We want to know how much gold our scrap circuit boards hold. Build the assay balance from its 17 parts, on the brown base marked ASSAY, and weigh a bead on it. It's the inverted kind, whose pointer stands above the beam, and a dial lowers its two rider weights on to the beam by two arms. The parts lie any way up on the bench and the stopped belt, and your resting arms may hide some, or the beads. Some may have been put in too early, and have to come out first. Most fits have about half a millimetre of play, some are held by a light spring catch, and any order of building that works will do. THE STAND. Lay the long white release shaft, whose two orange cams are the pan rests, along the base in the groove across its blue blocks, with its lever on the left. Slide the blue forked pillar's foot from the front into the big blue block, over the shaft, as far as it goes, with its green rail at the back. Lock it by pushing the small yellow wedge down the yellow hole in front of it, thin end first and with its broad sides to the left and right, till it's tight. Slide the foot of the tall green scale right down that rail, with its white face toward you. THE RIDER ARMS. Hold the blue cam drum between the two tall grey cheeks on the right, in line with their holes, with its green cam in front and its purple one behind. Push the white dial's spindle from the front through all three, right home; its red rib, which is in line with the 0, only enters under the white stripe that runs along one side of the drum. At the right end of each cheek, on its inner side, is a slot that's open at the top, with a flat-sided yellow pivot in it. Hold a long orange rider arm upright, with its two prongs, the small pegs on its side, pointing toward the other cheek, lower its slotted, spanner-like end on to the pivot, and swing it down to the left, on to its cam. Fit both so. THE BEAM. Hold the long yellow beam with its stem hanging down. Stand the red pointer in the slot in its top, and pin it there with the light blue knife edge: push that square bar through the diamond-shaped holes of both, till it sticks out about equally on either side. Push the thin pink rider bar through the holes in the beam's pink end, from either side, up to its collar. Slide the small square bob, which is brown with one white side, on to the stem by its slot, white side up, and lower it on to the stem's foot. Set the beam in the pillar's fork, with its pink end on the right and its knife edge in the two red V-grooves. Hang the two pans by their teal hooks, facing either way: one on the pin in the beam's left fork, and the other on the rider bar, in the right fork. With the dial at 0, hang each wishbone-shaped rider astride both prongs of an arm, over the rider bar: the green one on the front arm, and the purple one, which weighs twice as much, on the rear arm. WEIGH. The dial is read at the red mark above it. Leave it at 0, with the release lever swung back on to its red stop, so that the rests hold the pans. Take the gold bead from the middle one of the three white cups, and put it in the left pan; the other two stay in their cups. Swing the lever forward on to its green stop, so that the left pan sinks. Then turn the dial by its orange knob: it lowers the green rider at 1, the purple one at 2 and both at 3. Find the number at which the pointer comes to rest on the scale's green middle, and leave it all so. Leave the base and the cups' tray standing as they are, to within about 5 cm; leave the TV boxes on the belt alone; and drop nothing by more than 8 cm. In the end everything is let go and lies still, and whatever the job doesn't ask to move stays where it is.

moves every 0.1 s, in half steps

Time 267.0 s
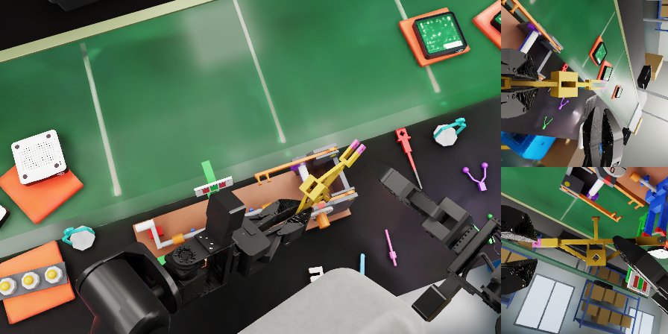C573 R550702312436531570457410501023e649627238 L526720299575543549564470429008e436714205

R501442504
R499462504e494482458
R499484504e500502481
R501496503
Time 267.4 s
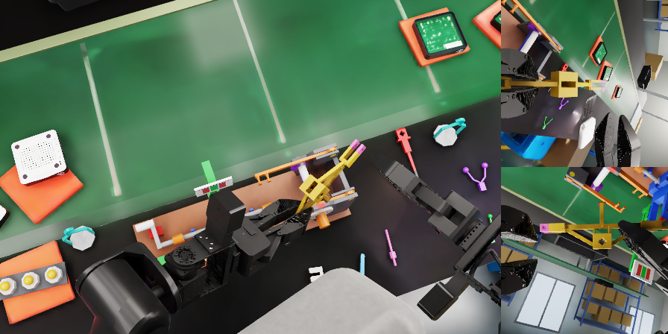C573 R550696313436531571457410500023e648622231 L526720299575543549564470429008e436714205

hold
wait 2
R499508497499498497500e501502504
R495532490494494492500e502504515
R492566479486488483500e503510532
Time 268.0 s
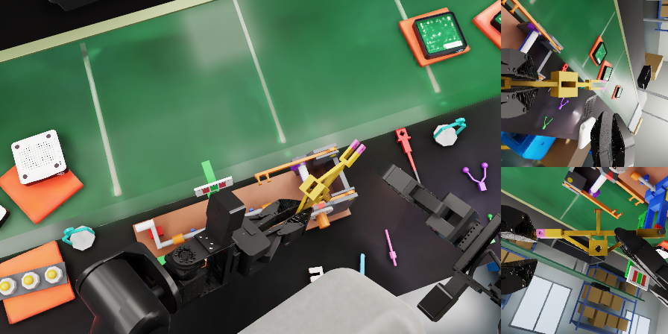C573 R549700311436536568453412502023e648623234 L526720299575543549564470429008e436714205

R490596465480482475500e503514545
R497614457477478468500e504518556
R504630447474474463500e502526561
R515636444478472457500e501536565
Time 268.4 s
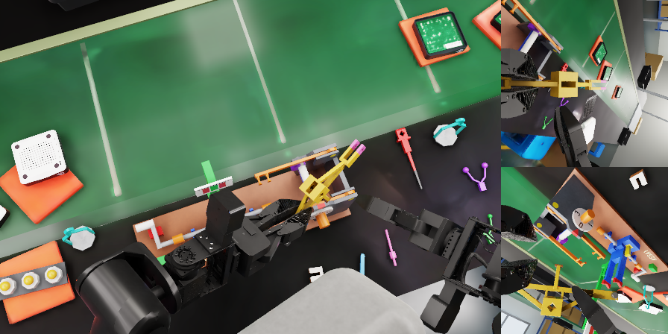C573 R549725301439562548431428506023e649628244 L526720299575543549564470429008e436714205

R528638444479472454500e498544566
R539636443479474452500e495552563
R549626450483474453500e493558556
R555616458485476454500e491562550
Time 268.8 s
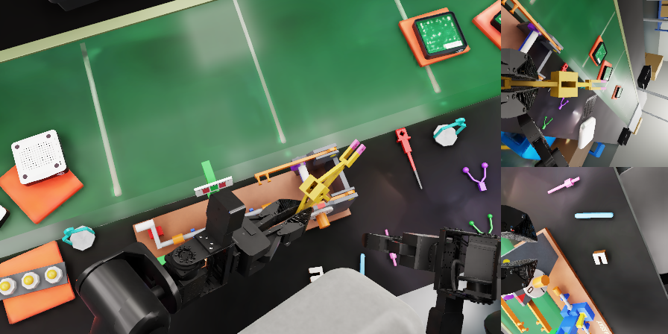C573 R559753289459587527409458499023e648638256 L526720299575543549564470429008e436714205

R559602470491480453500e490566541
R557586478494482458500e491566531
R553572483495486463500e489560522
R550558494498488466500e488554517
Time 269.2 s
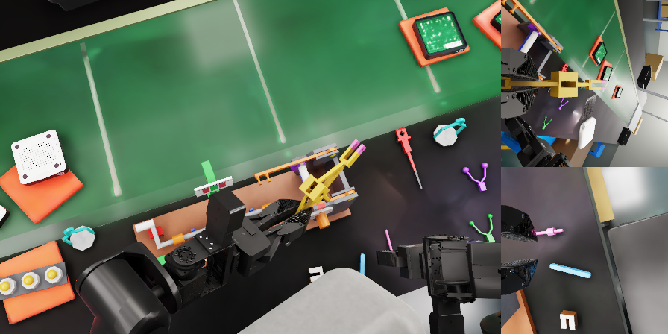C573 R572770285485597520401488488023e646650262 L526720299575543549564470429008e436714205

R539544495500490473500e490546512
R527530500501494482500e494534506
R515518498499498489500e496522501
R504508499e498510499
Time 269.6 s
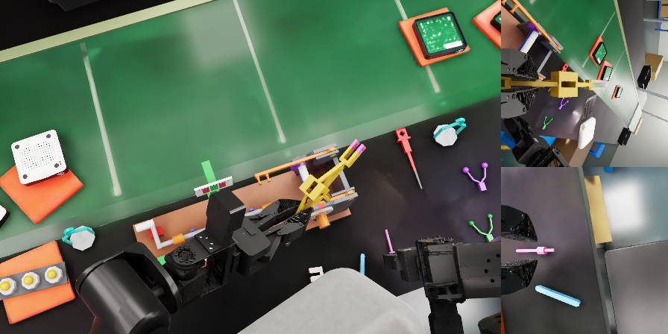C573 R577776285497598520401500484023e645656264 L526720299575543549564470429008e436714205

hold
R499502496
hold
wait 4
R499506502500500500505
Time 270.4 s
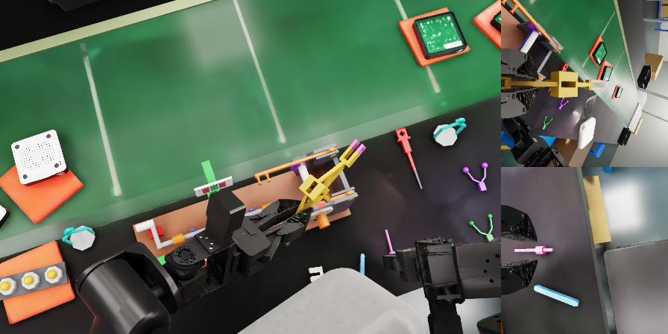C573 R577776285497598519401500484023e645657264 L526720299575543549564470429008e436714205

R501512504500500500505
R501514504
R499512502
R500512500
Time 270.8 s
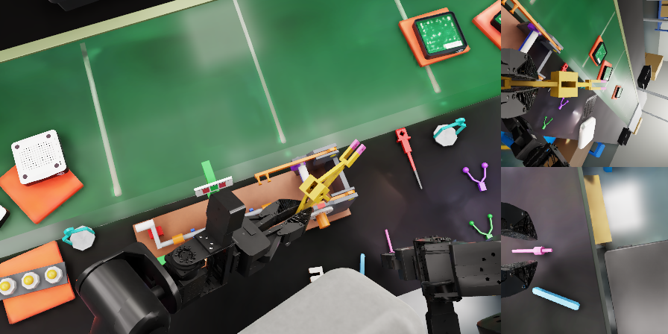C573 R577779286497598520401500485027e644659264 L526720299575543549564470429008e436714205

R500510500
R500510500498498499500
R498510499
R499508504
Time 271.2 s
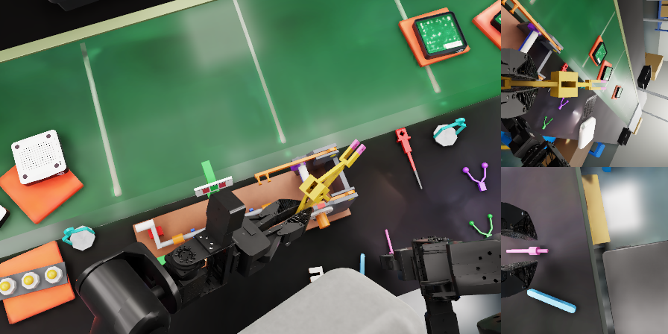C573 R578781285497598518401500484027e644660264 L526720299575543549564470429008e436714205

R498508506
R499508504
R499508504
R499508502
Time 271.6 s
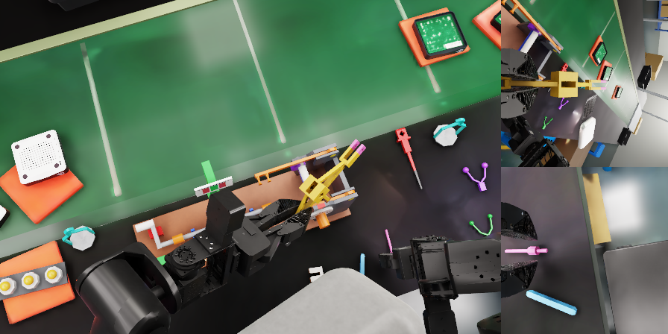C573 R577782286497598519401500484027e643662264 L526720299575543549564470429008e436714205

R500506500
R500506500
R499508502
R500506500
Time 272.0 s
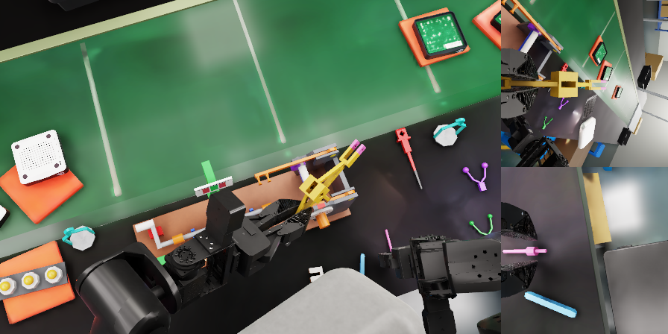C573 R577784286497598519401500484027e643663264 L526720299575543549564470429008e436714205

hold
hold
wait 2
R500500500498500499473
R500500500498500499473
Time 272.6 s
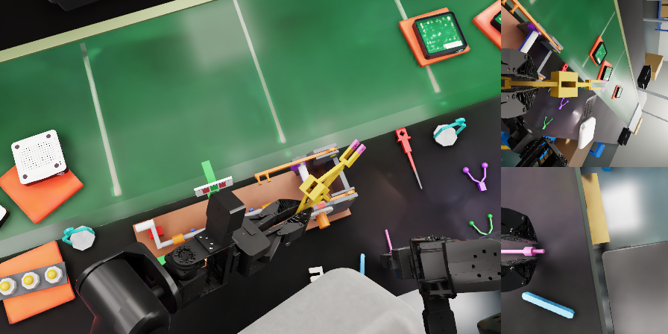C573 R578784286497598518401500484015e643663264 L526720299575543549564470429008e436714205

R497498503500500500482
R497500501500500500490
R497500501500500500490
R500500500500500500490
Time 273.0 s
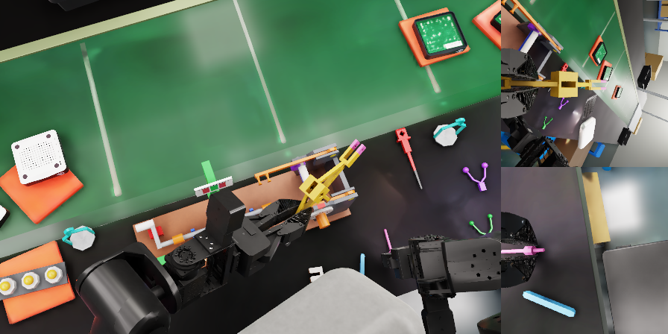C573 R577784286497598518401500484011e643663264 L526720299575543549564470429008e436714205

R502496501
R502492501
R500488500
R500488500
R500476500
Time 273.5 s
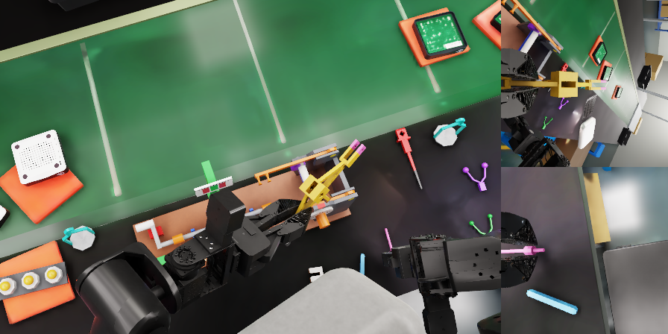C573 R577782286497598518401500484011e643662264 L526720299575543549564470429008e436714205

R502464501
R500474500
R500492500
hold
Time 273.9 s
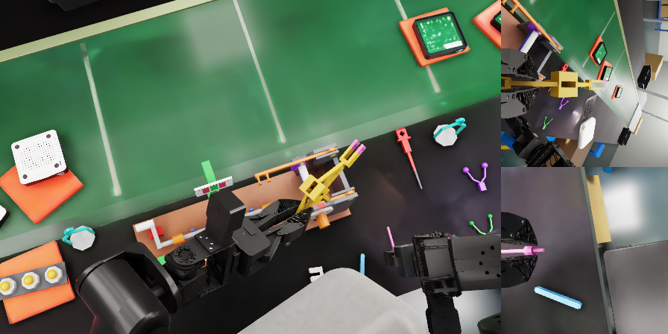C573 R577778286497598518401500484011e644658264 L526720299575543549564470429008e436714205

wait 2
R502500501e499500502
R506498502497502497490e499502504
R510498503492502493490e496504507
R509494511488500490490e492506512
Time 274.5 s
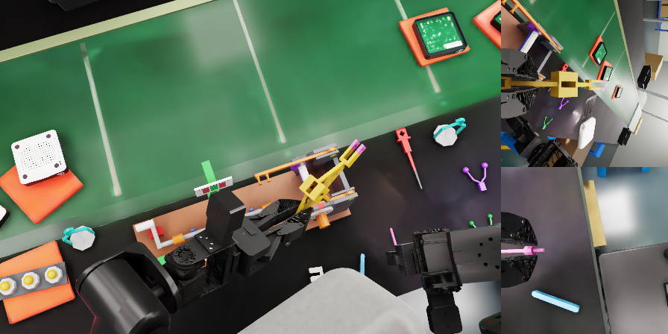C573 R579777286500599514401502484011e644659265 L526720299575543549564470429008e436714205

R504486516486500491490e490506518
R498478520485500493490e489504522
R495468524483498493490e486502525
R488454526483494495490e485500529
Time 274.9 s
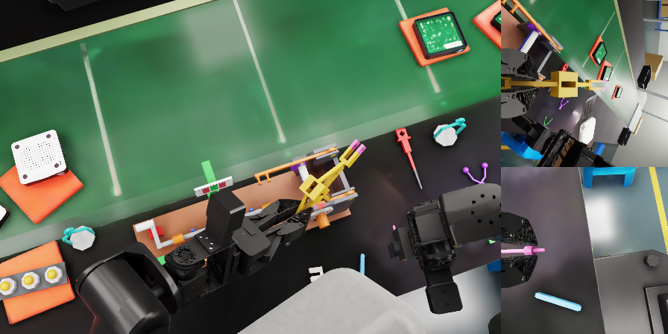C573 R580773287507600501402507483011e642660269 L526720299575543549564470429008e436714205

R480438531484492499490e484494533
R473424533483490501490e481490536
R467410540484486504490e477486539
R462396543487482509490e477480539
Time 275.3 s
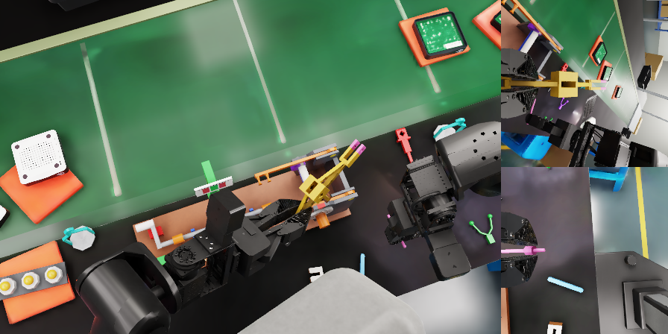C573 R575758291508599486404504474011e638658276 L526720299575543549564470429008e436714205

R461388546490480512490e478474537
R462382547494478513490e479470535
R463378545498478514490e480466531
R466378542499478516490e481462528
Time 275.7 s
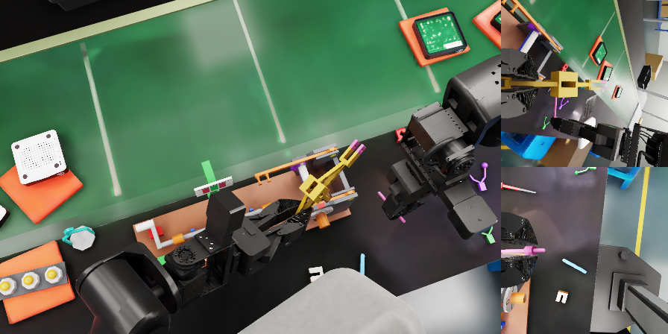C573 R567730299500598479410491457011e634651283 L526720299575543549564470429008e436714205

R471384539503478518490e482460524
R476394537506480514490e486462519
R478406529507480513490e487466515
R482422524507484513490e490472512
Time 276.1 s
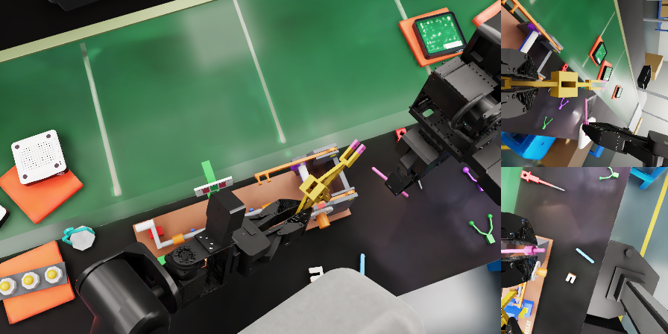C573 R562711304494598480419483444011e631644286 L526720299575543549564470429008e436714205

R488442517505490510490e494478505
R495466511505494506490e497486503
R496488505e497494501
hold
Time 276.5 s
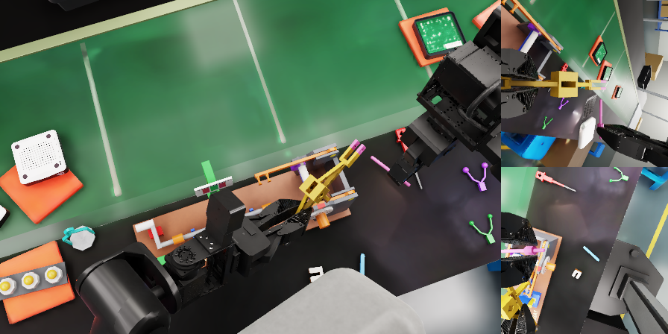C573 R561703306490598483422481440011e630641287 L526720299575543549564470429008e436714205

hold
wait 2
R497502503
R496502505498500499490
R494504505
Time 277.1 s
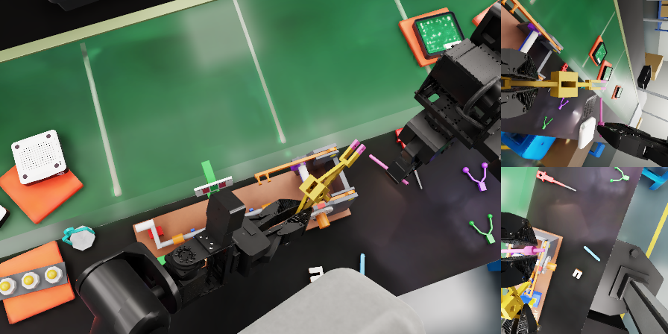C573 R560703307490598482422481440011e629641288 L526720299575543549564470429008e436714205

R494504505
R494504505496500499490
R494506505e489484509
R494506505e489482509
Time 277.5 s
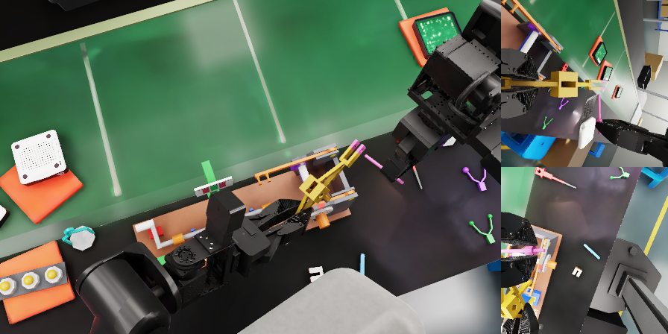C573 R558704308490598480422480440011e628640290 L526720299575543549564470429008e436714205

R500500508
R496502505
R496504505
R497502503
